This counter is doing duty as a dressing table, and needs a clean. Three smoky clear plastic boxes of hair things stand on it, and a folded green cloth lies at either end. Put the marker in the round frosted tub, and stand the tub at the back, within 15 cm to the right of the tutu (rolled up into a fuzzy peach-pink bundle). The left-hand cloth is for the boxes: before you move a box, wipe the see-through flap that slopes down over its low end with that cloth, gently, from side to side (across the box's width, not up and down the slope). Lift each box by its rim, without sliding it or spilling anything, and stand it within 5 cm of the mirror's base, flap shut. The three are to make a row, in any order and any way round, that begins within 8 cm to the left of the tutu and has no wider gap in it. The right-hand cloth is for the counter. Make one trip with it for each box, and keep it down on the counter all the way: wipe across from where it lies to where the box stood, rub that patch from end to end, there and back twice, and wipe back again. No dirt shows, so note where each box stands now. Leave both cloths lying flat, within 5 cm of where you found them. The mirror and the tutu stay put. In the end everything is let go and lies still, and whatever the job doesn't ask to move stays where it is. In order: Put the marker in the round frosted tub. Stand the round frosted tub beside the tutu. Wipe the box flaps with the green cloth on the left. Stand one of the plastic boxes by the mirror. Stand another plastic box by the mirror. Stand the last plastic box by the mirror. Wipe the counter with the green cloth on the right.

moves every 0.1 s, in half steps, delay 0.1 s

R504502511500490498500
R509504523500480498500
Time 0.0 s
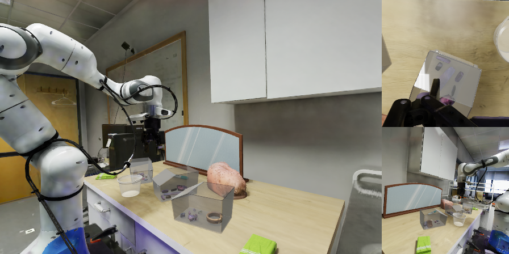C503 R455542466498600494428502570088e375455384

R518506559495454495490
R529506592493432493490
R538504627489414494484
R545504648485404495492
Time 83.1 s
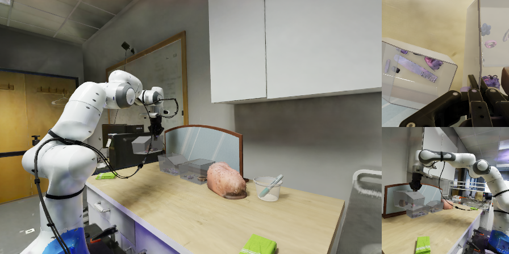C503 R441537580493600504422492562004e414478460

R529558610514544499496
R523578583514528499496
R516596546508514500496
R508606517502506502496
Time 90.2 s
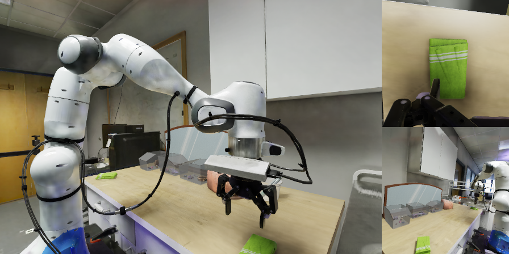C503 R530571371498600503423496564088e426457404

R550488486493496493500e525512501
R547482490494498493500
R543482491494498493500
R541482491494498493500
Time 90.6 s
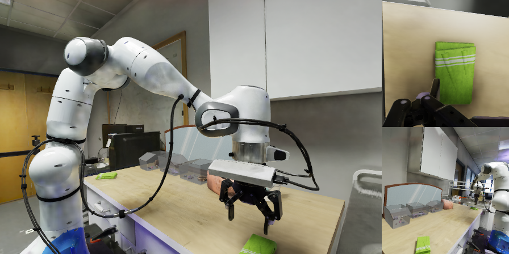C503 R532572369498600502423497564088e430459405

R536486495493498495500
R524494495494498499500
R511500496
R503504495
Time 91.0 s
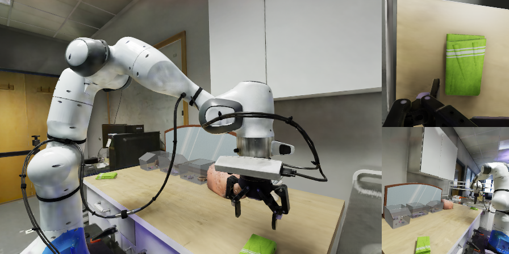C503 R537570369500600500422500562088e431460405

R499502496
hold
R496496501
R496496503
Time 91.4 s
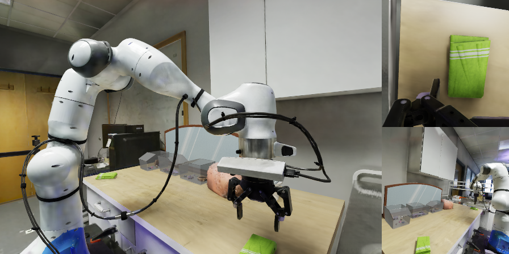C503 R537570368500600499422500562088e432460405

R496496503
R495498503
R495498503
R495498503
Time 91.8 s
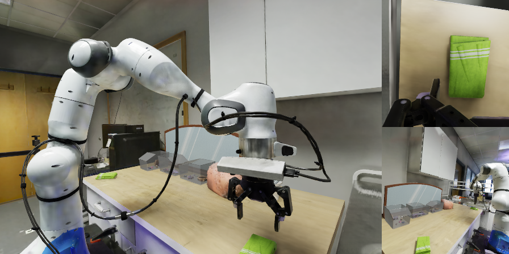C503 R537570368500600499422500563088e432460405

R495498505
R499532506e511506502
R502600510e542524506
R502636508e558534506
R502620502e553532507
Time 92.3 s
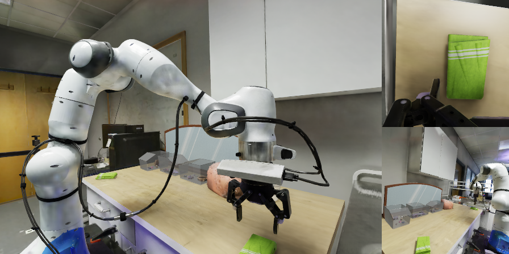C503 R537577370499600499422500563088e434461405

R503582495
R507538496
R510510498503500493500
R510502498505500493500
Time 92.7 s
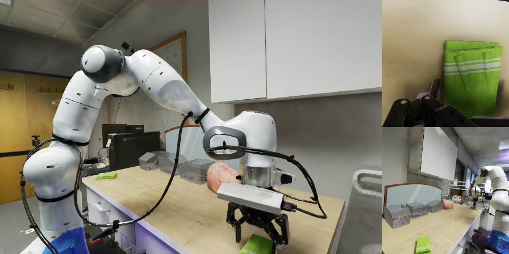C503 R537587370498600498423499564088e439465406

R506502499503498495500
hold
R498504500
R496504503
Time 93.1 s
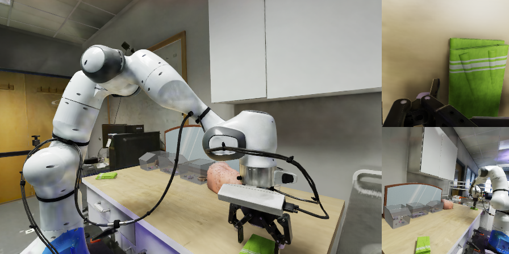C503 R538587369500600499423500564088e439465406

R496504503
R496502503
hold
hold
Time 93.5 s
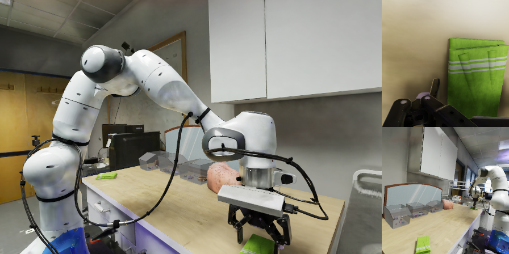C503 R537588369500600499423500563088e439465406

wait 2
R500500500500500500466
R500500500500500500466
R500498500500500500469
R502498498500500500480
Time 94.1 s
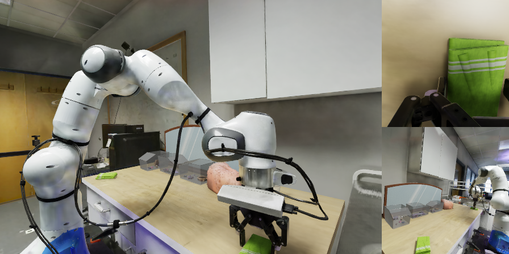C503 R537588369500600499422500563064e439465406

R500496502500502498490
R499494506500502498490
R488494523497504496490
R478494539497506496490
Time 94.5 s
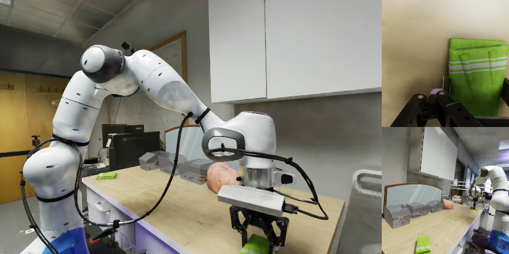C503 R538588369500600499422501563064e439464406

R456494562498508498490
R439494578498512498490
R422494588496514501490
R413496594498514500490
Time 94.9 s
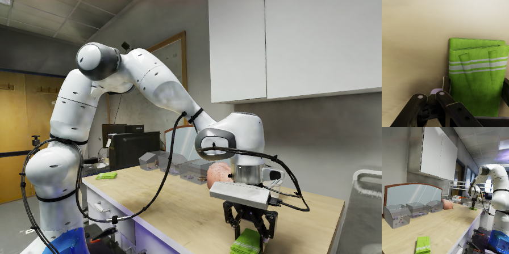C503 R534587378502600499424502565064e434461407

R409496594498514500490
R409496592498516500490
R407496593500516502490
R409496592500516502490
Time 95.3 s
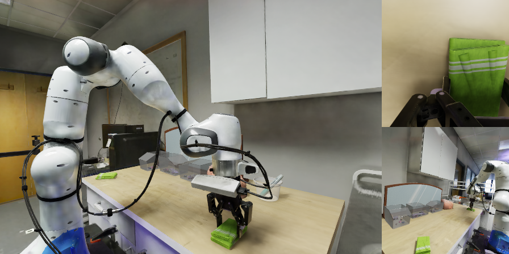C503 R521588395501600499428502569064e423456406

R411496592500516500490
R413496594500516500490
R413496594500516500490
R413496594500518500490
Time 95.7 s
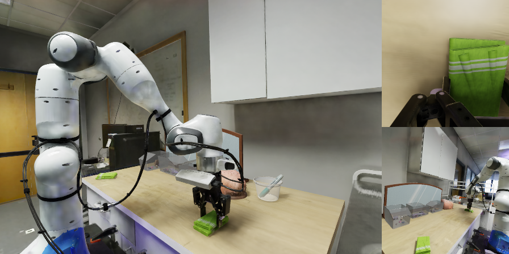C503 R510588409501600500432501573064e414453404

R415496593500518500490
R417496591500518500490
R417498591500518500490
R418498588500518500490
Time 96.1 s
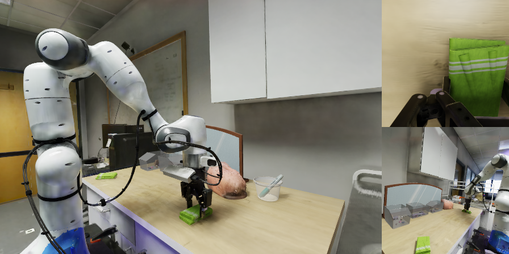C503 R498588424500600501437500577064e406452402

R420498588498518500490
R420498588498516500490
R422498588498516500490
R422498586498516498490
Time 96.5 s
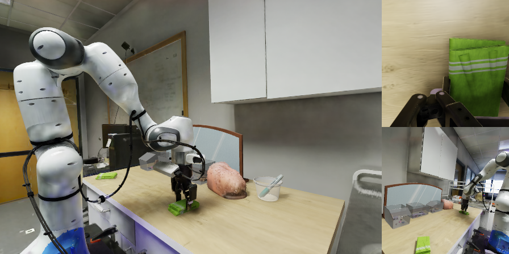C503 R487588439500600501441499581064e401451401

R422498586498518500490
R424498587498518500490
R424498587498518500490
R424498589500518500490
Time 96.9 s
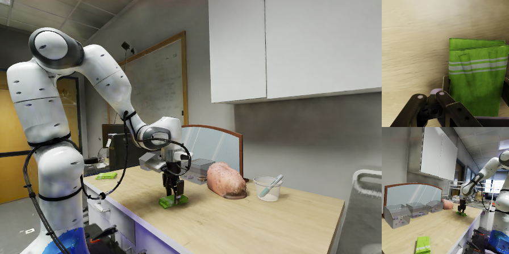C503 R477588451500600501445499584064e398451401

R424498589500518500490
R425498591500518500490
R424498589498518502490
R427498591498518502490
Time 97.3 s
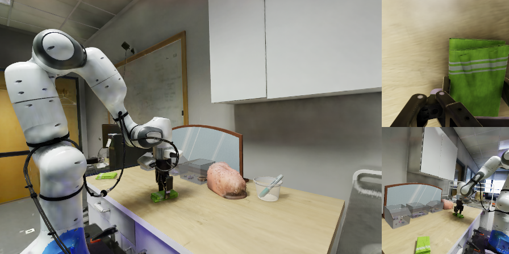C503 R464588467500600501451499587064e395451403

R429498590498518502490
R431500592498518500490
R434500595496516501490
R437502599496516501490
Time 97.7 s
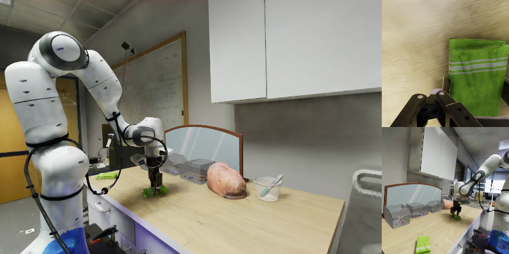C503 R452587479501600501455499589064e394451405

R438504603496516503490
R438506605496518503490
R438508605495516503490
R438508603495516503490
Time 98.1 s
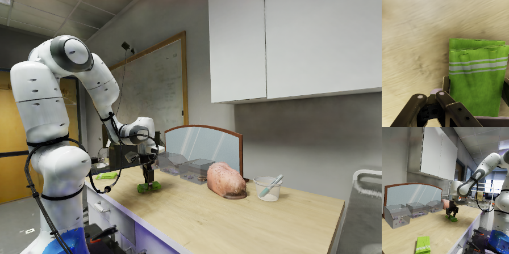C503 R442587493502600501460499591064e395451410

R441510600495514503490
R447510597493514504490
R454510593493512504490
R462510592493510504490
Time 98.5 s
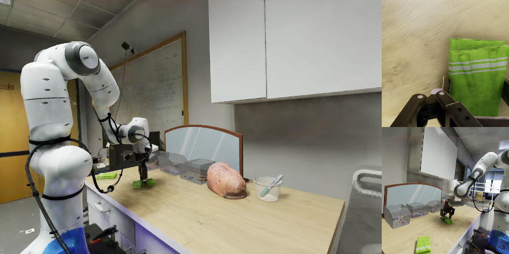C503 R432587506501600502463498593064e397452416

R468510592490508502490
R472510594490506502490
R473510597490506500490
R474510599490506500490
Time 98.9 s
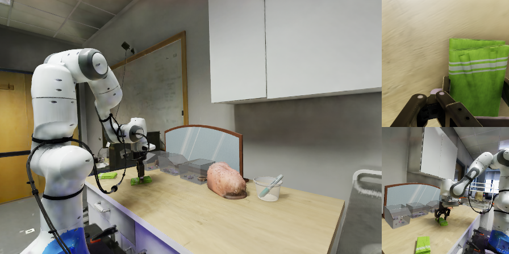C503 R427587517501600502464498593064e400453423

R474512601490506500490
R474512601490506500490
R476514601490506500490
R476514603490506500490
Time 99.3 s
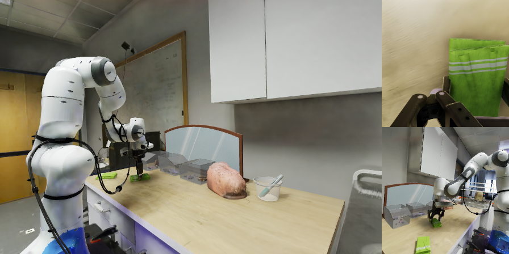C503 R422587533500600502464498593064e404457433

R477514605490506500490
R477512607492506500490
R480510600494506499490
R483510593493506497490
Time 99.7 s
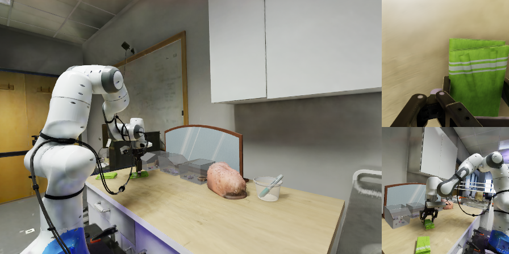C503 R417587545499600502464498593064e406461441

R490508578493506497490
R493506567493506497490
R501508545493506497490
R508508527493506497490
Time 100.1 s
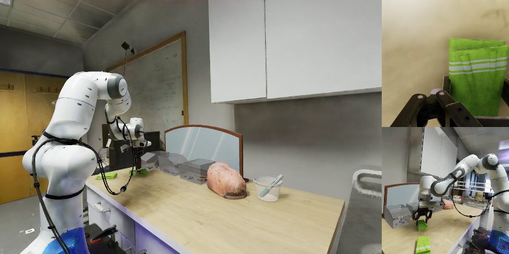C503 R414586556499600503464497593064e407465448

R511510512493506495490
R511510506493506495490
R511508504493506495490
R509508504493506495490
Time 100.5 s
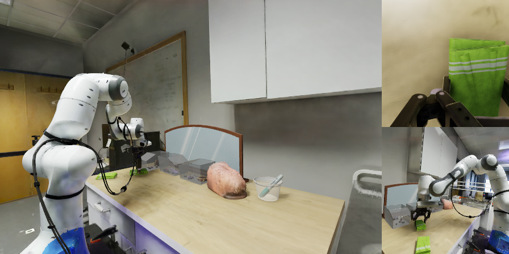C503 R414586557499600503464497593064e408466450

R507508505493506497490
R505508505496504499490
R503506504
hold
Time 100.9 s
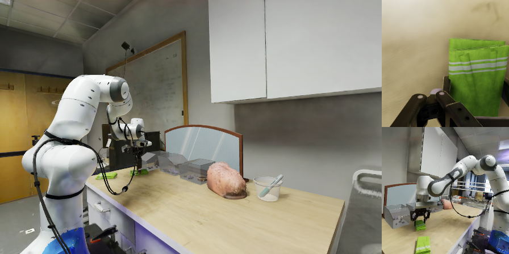C503 R415587558500600500466500594064e408467451

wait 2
R500496498
R500496498
R499496496
R499498496
R499498496
R499498496
R499498496
R501496496
R503494495502500500490
R509494482
R514492469504500499490
